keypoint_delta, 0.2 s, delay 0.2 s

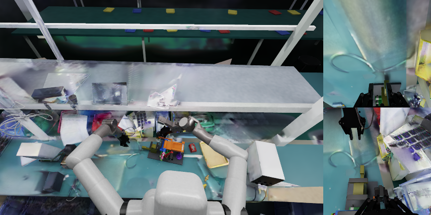R -11 984 558, -69 71 15, 20 -1 98, 7. L -253 1085 521, 32 94 -7, 21 0 98, 24. Camera 1192, 1 77 63, 100 -1 0

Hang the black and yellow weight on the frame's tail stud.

R510511498502500506499500492 L500500500501500505499500496
